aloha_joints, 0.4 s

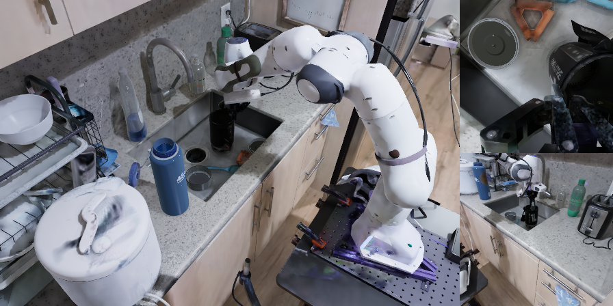R joints 7 38 -25 -96 20 131 16, 663 -171 171, 1 0 -100, 70 72 1, 6. Camera 49 772 1095, 39 -58 -71, -83 -56 0
[0.123, 0.669, -0.443, -1.678, 0.347, 2.294, 0.285, 0.07]

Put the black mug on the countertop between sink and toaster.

[0.147, 0.475, -0.500, -1.577, 0.232, 2.008, 0.333, 0.00]
